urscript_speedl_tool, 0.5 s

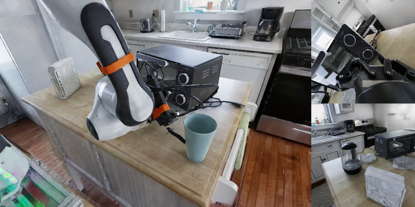R 73 345 554, 73 18 65, 33 75 -58, 64. Camera 415, -2 53 85, 100 4 0

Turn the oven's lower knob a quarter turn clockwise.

speedl(in_tool([0.040, -0.047, -0.067, 0.01, 0.00, 0.01]), a=5)
rq_move(0)
